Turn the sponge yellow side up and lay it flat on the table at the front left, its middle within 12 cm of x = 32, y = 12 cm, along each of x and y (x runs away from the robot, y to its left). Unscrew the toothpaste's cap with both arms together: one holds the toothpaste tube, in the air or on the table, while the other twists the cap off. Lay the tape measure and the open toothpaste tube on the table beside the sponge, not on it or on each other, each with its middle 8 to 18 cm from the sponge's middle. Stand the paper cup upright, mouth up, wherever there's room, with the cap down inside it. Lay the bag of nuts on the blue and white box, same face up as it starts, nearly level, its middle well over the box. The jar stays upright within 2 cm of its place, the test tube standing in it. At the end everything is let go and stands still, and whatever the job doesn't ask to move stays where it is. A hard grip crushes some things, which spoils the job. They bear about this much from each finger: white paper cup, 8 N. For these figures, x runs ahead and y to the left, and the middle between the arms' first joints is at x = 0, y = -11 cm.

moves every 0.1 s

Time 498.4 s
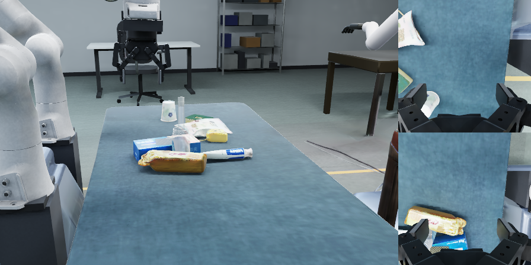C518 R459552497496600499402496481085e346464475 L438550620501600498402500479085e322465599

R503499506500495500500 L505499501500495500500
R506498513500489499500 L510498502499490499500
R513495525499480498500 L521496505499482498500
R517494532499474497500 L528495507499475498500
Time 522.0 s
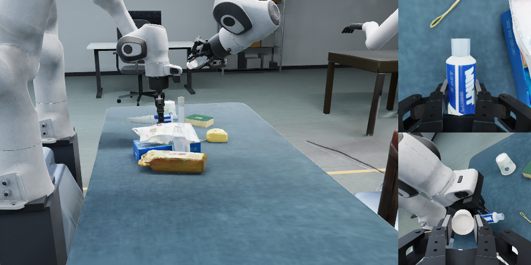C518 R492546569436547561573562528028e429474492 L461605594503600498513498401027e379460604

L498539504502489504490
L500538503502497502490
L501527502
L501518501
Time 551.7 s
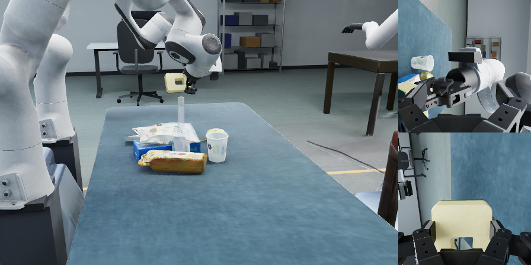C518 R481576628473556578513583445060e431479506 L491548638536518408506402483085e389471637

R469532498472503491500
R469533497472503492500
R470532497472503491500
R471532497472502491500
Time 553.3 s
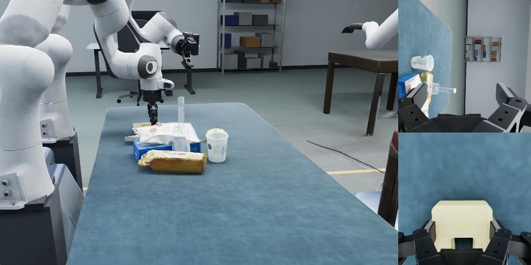C518 R449621625501600500520500402060e409488540 L491548638536518408506402483085e389471637

R501499502
R501499502
R501499502
hold
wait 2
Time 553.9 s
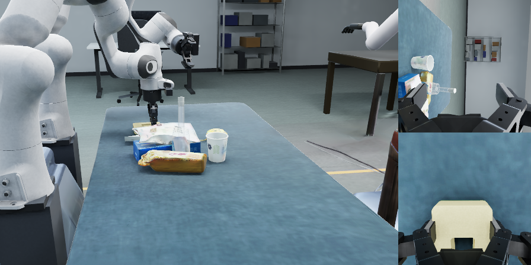C518 R449621625501600500520500402060e409488540 L491548638536518408506402483085e389471637

R501499500500500500525
R500499500500500500525
R500500500500500500522
R500500499500500500514
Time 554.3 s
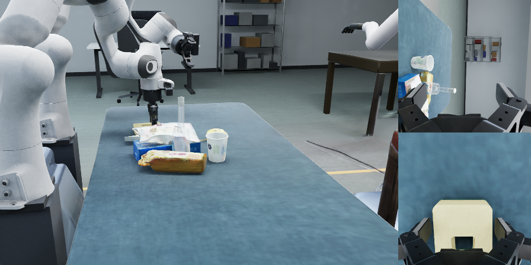C518 R450621625501600500520500402082e409488540 L491548638536518408506402483085e389471637

R500492499500500500506
R500483499
R500467495
R501458490
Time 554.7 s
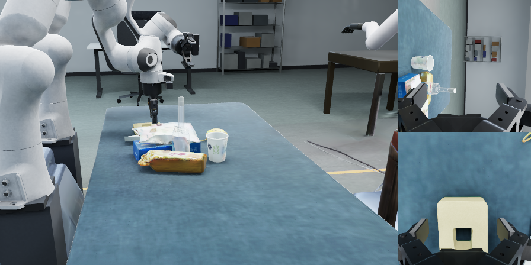C518 R450612625501600500520500402085e407483536 L491548638536518408506402483085e389471637

R504460474 L502506495504501501500
R507466461 L505513490509503501500
R510475448 L511525480519505502500
R511475445 L515532474525506503500
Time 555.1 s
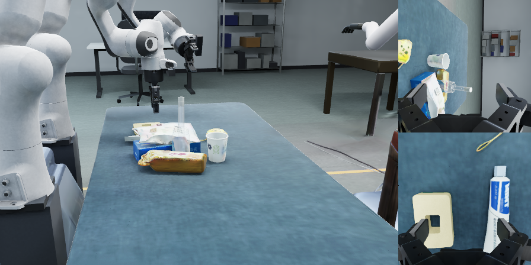C518 R454598608501600499520499402085e404472522 L494556633530536411507407465085e390470634

R511476444 L516536471528507504500
R511476444 L514537471527507504500
R511476445 L514538474527507504500
R510476444 L514537474527506504500
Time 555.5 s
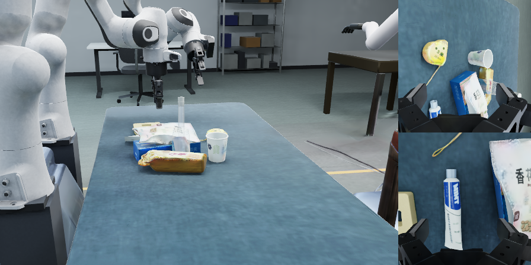C518 R460588585501600500519500402085e398462506 L501571621518569430506428430085e394468624

R510476444 L514537473527507504500
R510476444 L514537474527507504500
R511476445 L515538475527507504500
R511476445 L516537476528507503500
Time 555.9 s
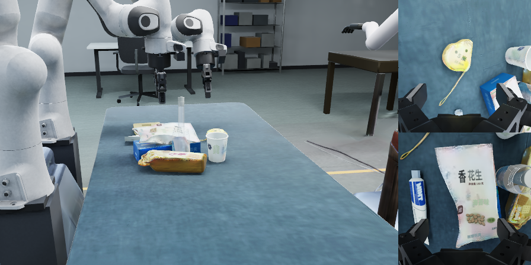C518 R465578562501600500519500402085e389458490 L507587610507592461500461408085e400471616

R512476444 L516536475528507504500
R511476444 L516535476528506504500
R511476444 L514538482523505503500
R511476444 L512540487518504502500
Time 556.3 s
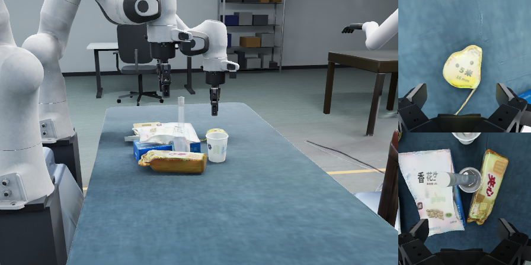C518 R469569542501600500519500402085e381457478 L512600600501600493492493401085e410476607

R512476444 L506533497508502501500
R511476445 L504523502
R511476445 L500508504
R511476445 L499501502
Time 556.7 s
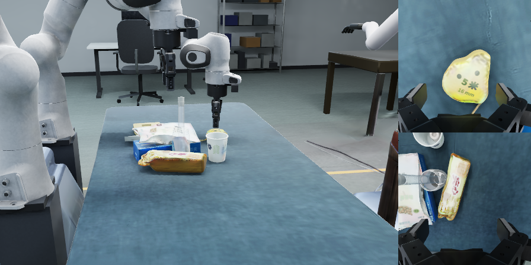C518 R475559519501600500519500402085e371458469 L513611600499600501491501400085e416482605

R512476446 L500499497
R512476447 L500499498
R509482460
R505488473
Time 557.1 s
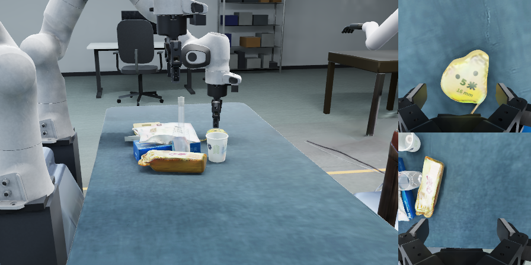C518 R480549496501600500519500402085e366460465 L513611600499600500490500400085e416482605

R501496491
R500499498
hold
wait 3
L500507499
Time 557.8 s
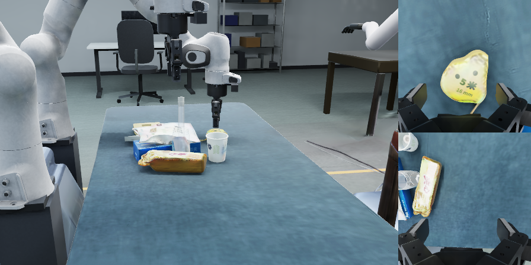C518 R480548495501600500520500402085e366460464 L513611599500600500490500400085e416482605

L501514498
L502526498
L503531498
L503522499501500500465
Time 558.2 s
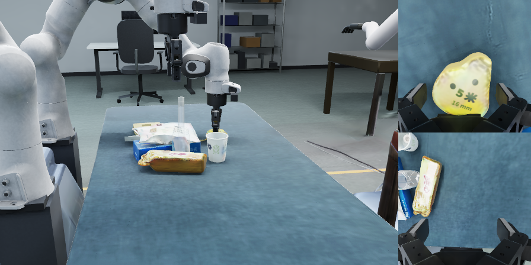C518 R480548495501600500520500402085e366460464 L513621599499600500490499400083e419486605

L502510500501500500465
L502500501501500500468
L501500502501500500477
L500501502501500500485
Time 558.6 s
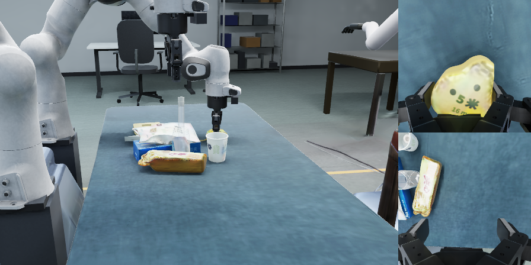C518 R480548495501600500520500402085e366460464 L513622599500600500490500400065e420487604

L500501501501500500485
L500501501500500500485
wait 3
L500493501
L500485501
L496471504500503500490
L491462506500506500490
L479470516500513500490
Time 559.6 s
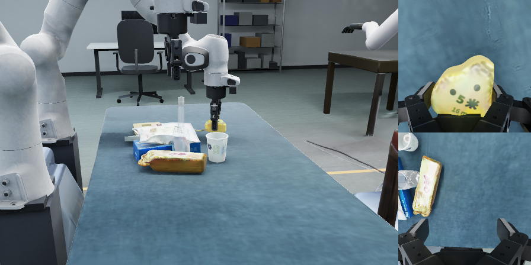C518 R480548495501600500520500402085e366460464 L511611601500600501483501402065e415481605

L470482523500518500490
L462495531499523500490
L460497534499526500490
L459496535499526500490
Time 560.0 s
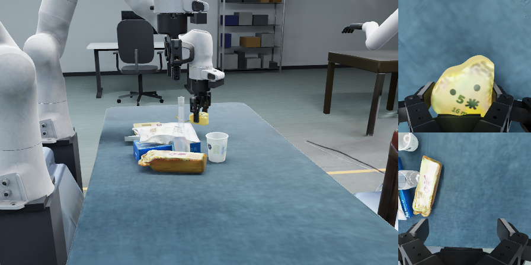C518 R480548495501600500520500402085e366460464 L496608615499600501450500413065e405473611

L459496534500526499490
L465502528500523499490
L469508524499520500490
L485521512499511500490
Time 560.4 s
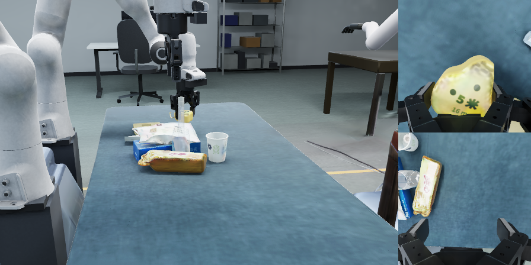C518 R480548495501600500520500402085e366460464 L482611627499600500426500433065e399469615

L496529503499503499490
L503527496
L503518498
L503504502
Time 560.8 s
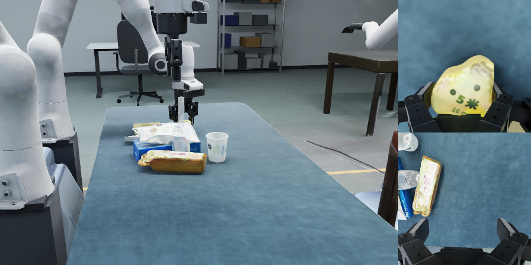C518 R480548495501600500520500402085e366460464 L481621627500600500425500434065e404473617

L502502501
L501503499
L502501499
L502499500
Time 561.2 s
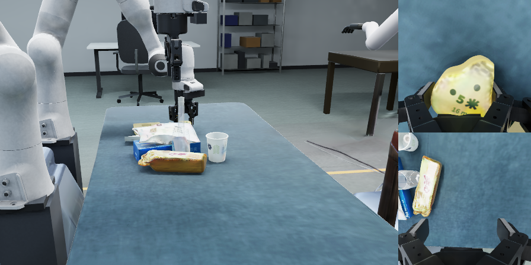C518 R480548495501600500520500402085e366460464 L481621627500600500425500434065e405474618

L502499500
L502499500
hold
hold
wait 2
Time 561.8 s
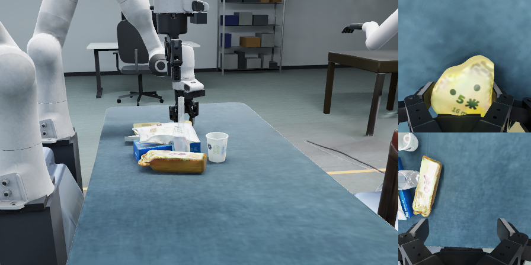C518 R480548495501600500520500402085e366460464 L482621627500600500425500434065e405474617

L500499500500500500520
L500499500500500500520
L500500500500500500520
L500500500500500500512
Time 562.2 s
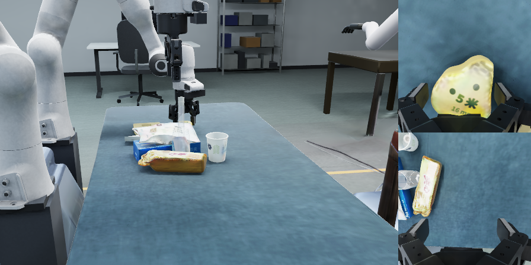C518 R480548495501600500520500402085e366460464 L482621627500600500425500434083e404473617

L500493499
L500485499
L497468499
L494457499
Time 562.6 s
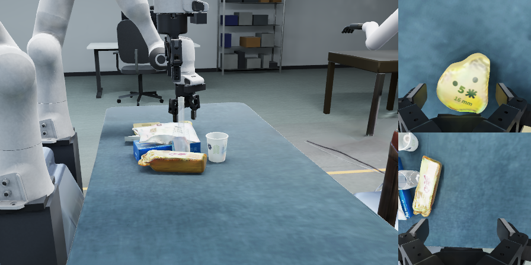C518 R480548495501600500520500402085e366460464 L482615627500600500425500434085e401471616

L486450498
L480450498
L473452497
L470451497
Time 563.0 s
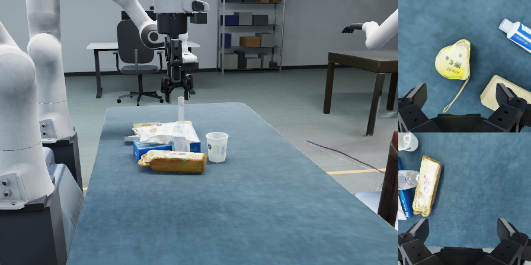C518 R480548495501600500520500402085e366460464 L475594627500600500425500434085e382461611

L468451497
L468451496
L469452497
L469453497
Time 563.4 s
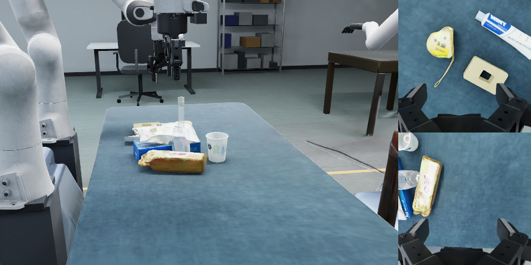C518 R480548495501600500520500402085e366460464 L461571626500600500425501434085e357457602

L477465498
L485478498
L495494499
hold
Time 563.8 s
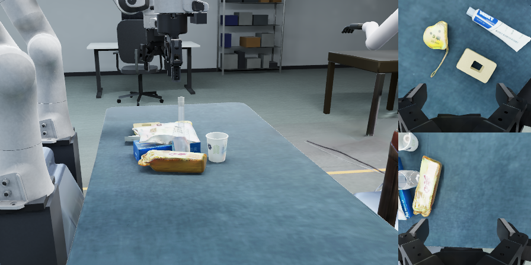C518 R480548495501600500520500402085e366460464 L456563625500600500425500434085e346458599

hold
hold
hold
hold
hold
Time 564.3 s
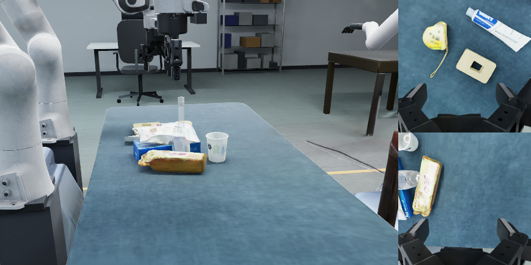C518 R480548495501600500520500402085e366460464 L456563625500600500425500434085e346458599

hold
hold
hold
hold
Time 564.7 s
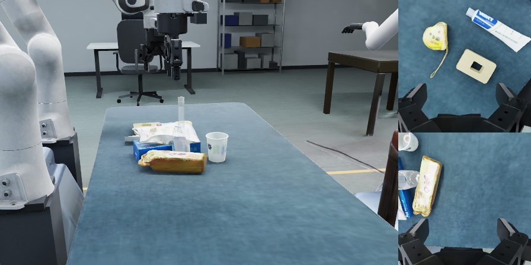C518 R480548495501600500520500402085e366460464 L456563625500600500425500434085e346458599

hold
hold
hold
hold
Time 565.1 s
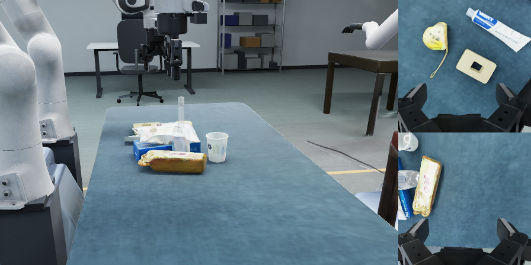C518 R480548495501600500520500402085e366460464 L456563625500600500425500434085e346458599

done
